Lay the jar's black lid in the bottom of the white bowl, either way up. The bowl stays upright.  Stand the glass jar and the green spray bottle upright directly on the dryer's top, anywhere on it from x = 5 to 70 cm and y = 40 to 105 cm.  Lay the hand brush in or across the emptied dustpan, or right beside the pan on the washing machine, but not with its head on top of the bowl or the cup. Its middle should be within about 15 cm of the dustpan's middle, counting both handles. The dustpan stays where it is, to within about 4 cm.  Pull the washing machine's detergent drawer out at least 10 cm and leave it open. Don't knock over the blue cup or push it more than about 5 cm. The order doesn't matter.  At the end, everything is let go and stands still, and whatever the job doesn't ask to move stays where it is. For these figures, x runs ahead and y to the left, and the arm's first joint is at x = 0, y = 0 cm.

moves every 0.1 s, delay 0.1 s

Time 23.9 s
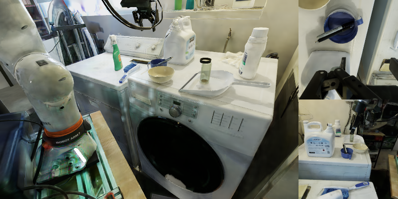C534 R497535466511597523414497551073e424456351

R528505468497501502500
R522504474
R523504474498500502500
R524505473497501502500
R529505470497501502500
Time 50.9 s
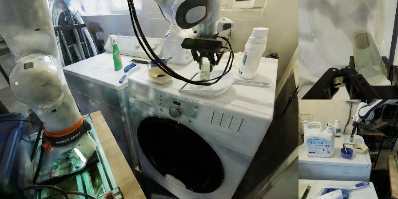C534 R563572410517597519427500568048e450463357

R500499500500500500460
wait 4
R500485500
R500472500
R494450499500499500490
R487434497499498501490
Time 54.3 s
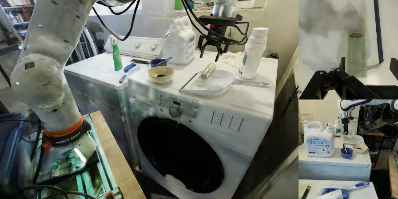C534 R568567422479597487427494569074e477488375

R510524497492504498500
R507518496493503498500
R506514495493503497500
R506511496494503497500
R506511496494503496500
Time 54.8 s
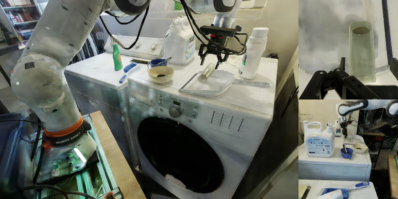C534 R570577423477596485428494569074e481495377

R506511496494503496500
R506512496494503496500
R505512495494503496500
R505512495494503496500
R504509495494503496500
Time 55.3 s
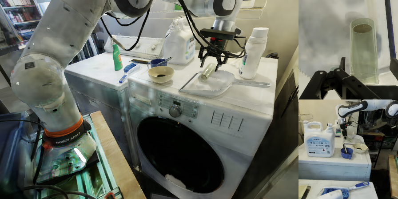C534 R570580423477596484428494569074e482497377

R504507494495503496500
R503504494495503496500
R503503494494503497500
R502503493494503497500
R502503493494503497500
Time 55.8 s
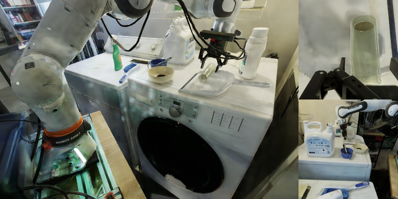C534 R571581423478596484428495569074e482497378

R501503495495502497500
R500502497497501498500
R500502498
hold
hold
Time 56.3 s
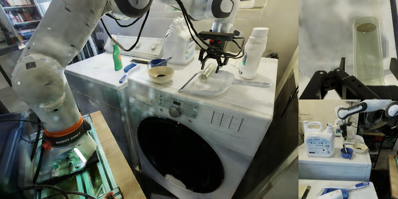C534 R571582422480596480429500571074e481497379

hold
R499498500
R499498500
R499498500
R499498500
R499498500
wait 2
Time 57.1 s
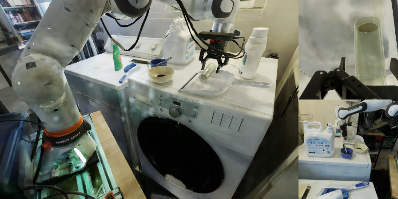C534 R572582422480596480430500571074e481497379

hold
hold
hold
R499500501500500501460
R500500501500500501460
R500500501500500501460
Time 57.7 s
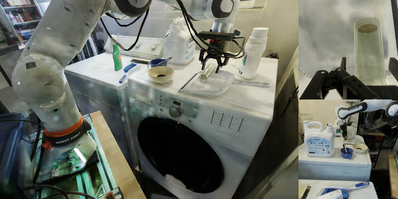C534 R572582421480596480430500571066e481497378

R500500501500500501460
R500500501500500501460
R500500501500500501460
R500500501500500501460
R500500501500500500460
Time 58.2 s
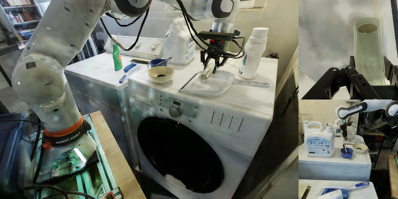C534 R571582421480596480430500571046e481497378

hold
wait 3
R501487499
R500474498
R493454497503498500490
R486438495505495500490
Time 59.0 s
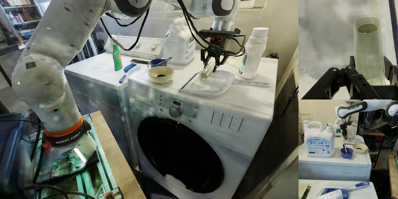C534 R572579422480596480430500571046e480495378

R474428495510490500490
R463425496513487501490
R451440498514486502490
R443457500513487502490
R441472502513488502490
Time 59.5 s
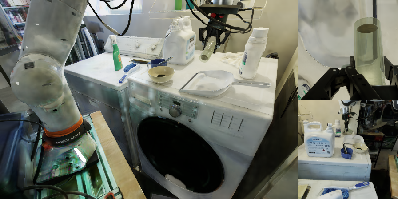C534 R566554422483598489422493562046e473483372

R453487502510491501490
R453496504509492501490
R452501506510492500490
R447502509511492500490
R455501506509494499490
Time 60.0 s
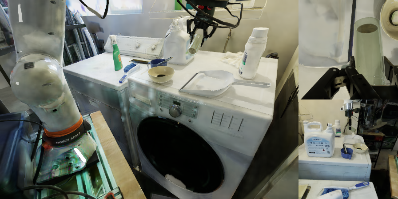C534 R551547426482598497415485551046e461470366

R453501505509494499490
R451501507510493499490
R447503509511492499490
R456503506509494499490
R455503506509494499490
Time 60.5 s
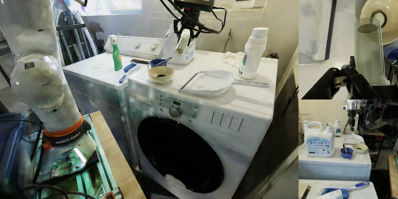C534 R536546431481598505411481541046e450464361

R453503507510493499490
R448503510511492499490
R457503506509494498490
R456503506510494498490
R454503507511494498490
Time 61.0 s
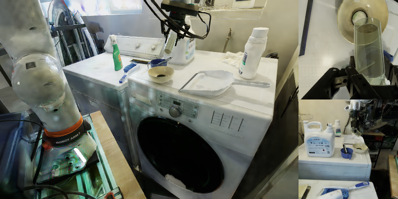C534 R522546436480597512408477531046e441459357

R450503509512493499490
R459503505509495498490
R458504505509494498490
R456504507510494498490
R452505510512493499490
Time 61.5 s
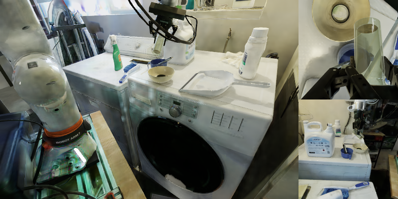C534 R508546441478596519405474520046e432457352

R461505507510495499490
R460505507510495498490
R459506508511494498490
R454506511512493498490
R463506507509495498490
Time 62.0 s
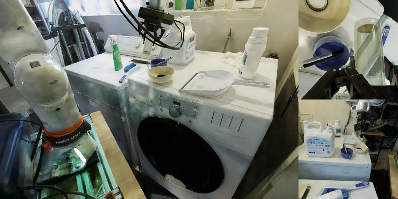C534 R494547447475593526404472507046e426456349

R463506507509495498490
R462507510510495499490
R457508513512494499490
R466508508510496499490
R465508508510496498490
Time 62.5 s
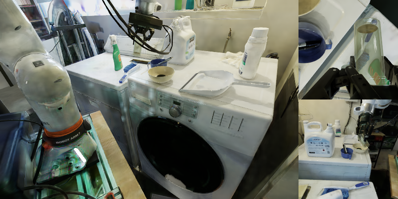C534 R479548454472590533404472495046e421455346

R464508510510495498490
R460509513511494498490
R468508508509496498490
R468509509509496498490
R468510511510496499490
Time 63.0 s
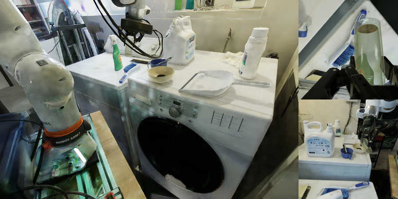C534 R466550461468587538405473484046e419455344

R464511514511495499490
R472510509509496498490
R472511510509496498490
R471512513509496498490
R467514517510495499490
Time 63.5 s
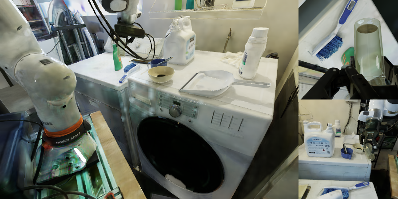C534 R453552468464583544407475472046e418455344

R475514512508497499490
R476516513508496499490
R476517515509496498490
R472518519509495498490
R479517514507497498490
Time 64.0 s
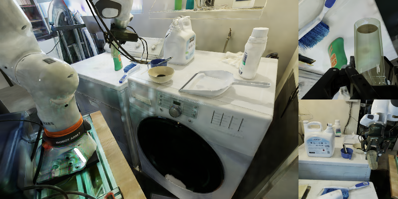C534 R440555476460577549411478461046e419456347

R478517516507497498490
R478517519508496498490
R474517524510495499490
R482515520508497499490
R481516521507497498490
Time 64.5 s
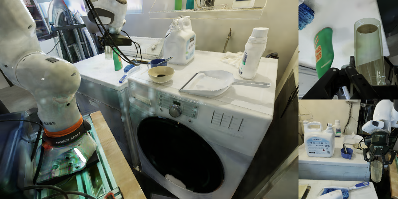C534 R427559483455573552415481451046e421456353

R480517523508497498490
R475517527509496498490
R482516521507497498490
R482518522507497498490
R481518523508497497490
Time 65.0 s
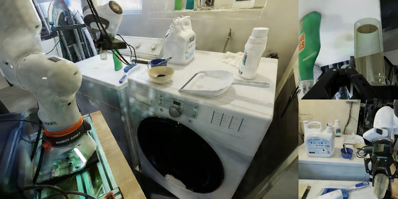C534 R416562492449567554420485442046e423458361

R477519526509496497490
R484518520506497497490
R483521521506497497490
R483524522507497497490
R479528525509496497490
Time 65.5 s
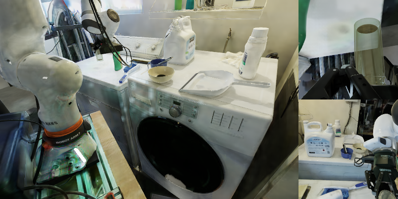C534 R405565500444561556425491434046e426461370

R481538523507497497490
R485547520505498497490
R494541513503500496490
R501545508501502496490
R506544503500503496490
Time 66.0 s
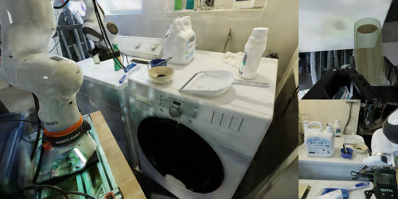C534 R396575508439556556430496428046e429467382

R508540500500503496490
R508538498499503496490
R508535497499503496490
R509531496499503495490
R509525496499503495490
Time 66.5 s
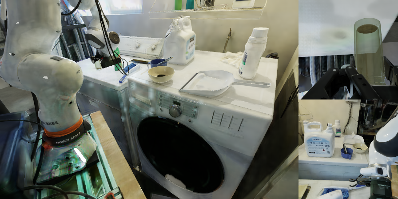C534 R395586509439555557430497428046e431472389

R510523495498504495490
R510521495498504495490
R509521494498503495490
R508522493498503495490
R508522493498503495490
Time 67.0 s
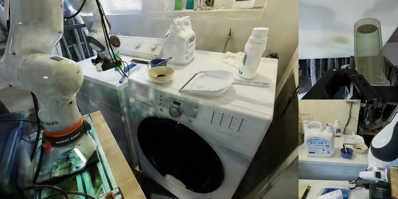C534 R395590510439555557430497429046e433474391

R509523493498503495490
R509520493498503495490
R509517493498503495490
R509515493498503495490
R509513493498503495490
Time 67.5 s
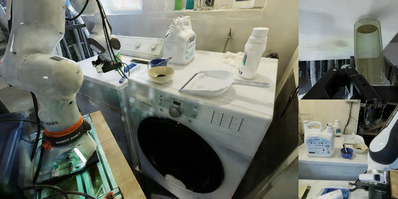C534 R395593510439554557430497429046e433476393

R509513492498503495490
R507511492498502496490
R504508492498501497490
R503504493
R502503494
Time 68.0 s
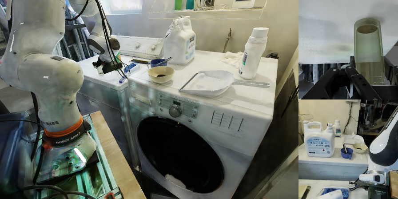C534 R397595510442557558428499430046e433476394

R502503494
R502503494
R502503494
R502503494
R501503495
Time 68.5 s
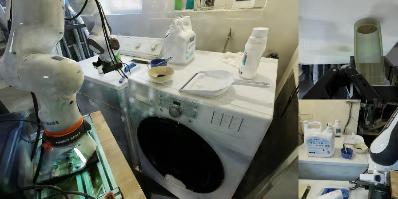C534 R397595509443558558428499430046e432476393

R500503496
R499503497
R499503498
R499503498
R499503498500500501526
R499503498500500501526
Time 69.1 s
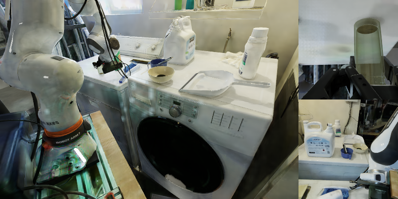C534 R398595508443558558428499431046e432475393

R499503498500500501526
R498500501500499501519
R497495507502499501510
R498493509
R498493509
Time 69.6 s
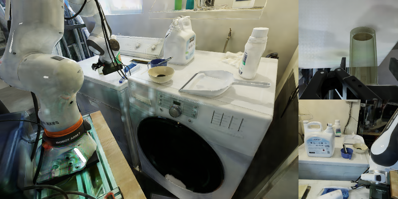C534 R398598506443559557428498431072e432475393

R497494508
R497496506
R498498503
R498500501
hold
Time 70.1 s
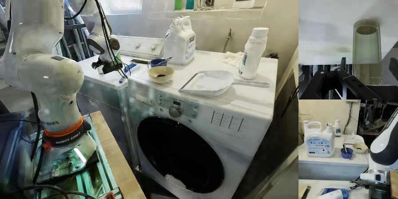C534 R397596508443558558428499430072e432475392

R499502500
R506492494
R512481488
R521467480
R528456471
R530458467495503500488
R529465466492506499488
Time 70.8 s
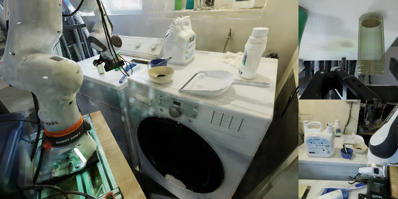C534 R402589507443557559429501430071e432472389

R527476468487511498490
R526486470483515497500
R529493474480519496500
R531496477479521496500
R531497479479521495500
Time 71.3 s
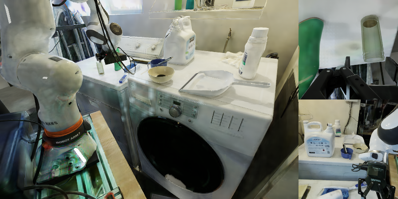C534 R413582501452567557419493441060e430465379

R532498481479522495500
R533497481479522495500
R534497482480523495500
R534497482481523495500
R534496482481524495500
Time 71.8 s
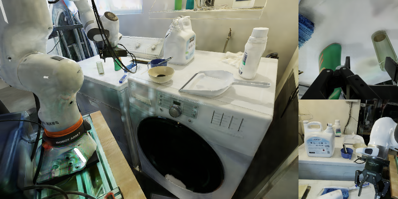C534 R423583498469583547408485465060e428464376

R533496482482524496500
R532496482482524496500
R531496481481523497500
R531494483481523497500
R531493486481523497500
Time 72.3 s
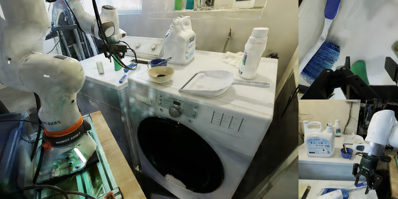C534 R435584494485594532401487493060e428463375

R530493489481523496500
R522494493486518497500
R520497495488516497500
R518499496489514497500
R518500496489514497500
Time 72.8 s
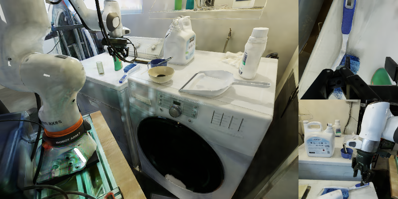C534 R444582490493598516402491515060e428464376

R517500497490512497500
R515499498491511497500
R514499498491510497500
R514499498492510497500
R514499498492510496500
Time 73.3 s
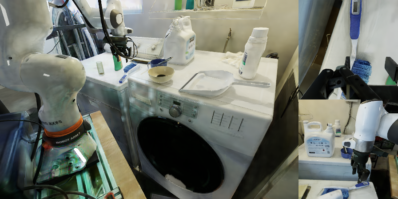C534 R448583489496600506404494526060e429465379

R513498497493509496500
R510498498495507497500
R507498498496506497500
R506498498497505498500
R505497498497504498500
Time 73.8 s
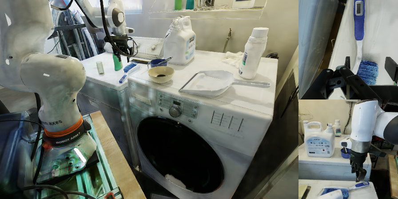C534 R451583489497600502405497532060e430467381

R505497498498504498500
R505497498498504498500
R504498498498503498500
R502499499
hold
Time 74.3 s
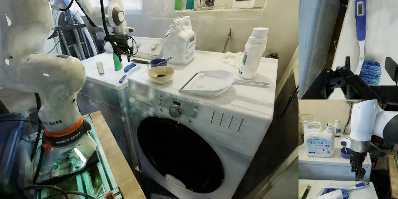C534 R452583488499600500406499535060e430467382

hold
hold
hold
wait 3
R500510500501500500490
R500520501500500500490
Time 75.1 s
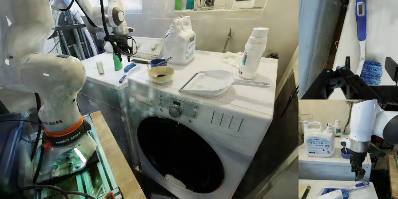C534 R452583488499600499407499535059e430467383

R501534502501500500492
R501544504
R501538504
R501536503
R501530502
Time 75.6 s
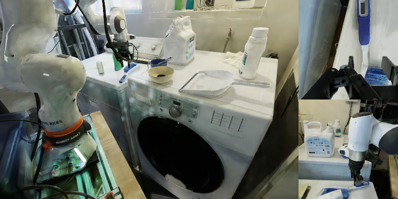C534 R452594489499600498406500535050e431471388

R501522502
R500520501
R500518501
R500517500
R500515500
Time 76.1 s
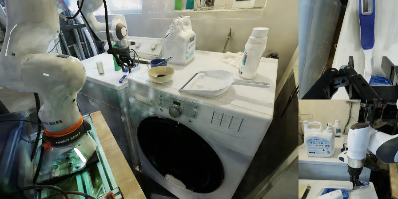C534 R452603490499600498406500535050e431474392

R500511500
R500509500
R500509500
R500510500
R500511500
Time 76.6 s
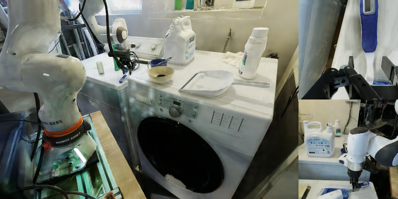C534 R452607490499600498406500535050e432476394

R500509500
R500506500
R500503500
hold
hold
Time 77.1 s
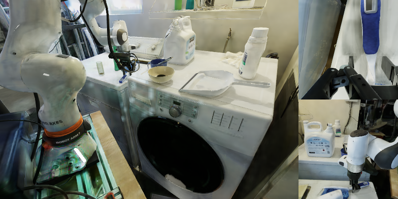C534 R452609490500600498406500535050e432477395

R499500497
R498499497
R498498498
R498497498
R498497498
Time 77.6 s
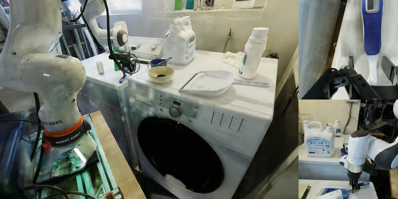C534 R453610490499600500407499536050e432477395

R499497498
R499498499
hold
hold
hold
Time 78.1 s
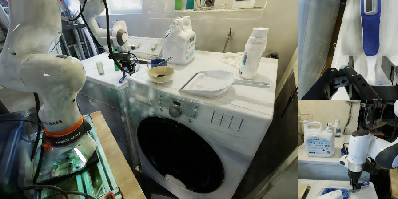C534 R452609490499600500406499535050e432476394

hold
R500500500499500500460
R500500500499500500460
R500500500499500500460
R500500500499500500463
R500500500499500500472
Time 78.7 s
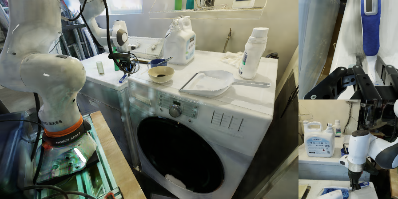C534 R452609489499600500406499535023e432476394

R500500500500500500482
R500500500499500500484
R500500500499500500485
R500500500499500500485
hold
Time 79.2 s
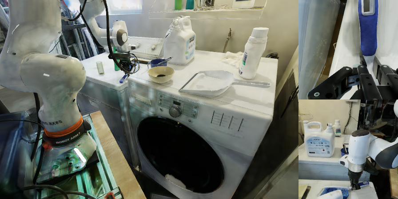C534 R452609489499600500406499535016e432476394

hold
hold
hold
R501487502
R501474502
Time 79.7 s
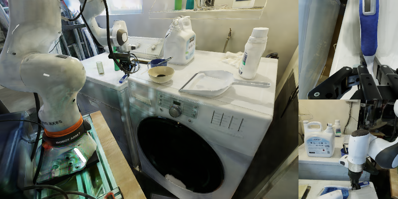C534 R452609489499600499406499535016e432476393

R501452502
R501434501
R501421499
R501416497
R507418489
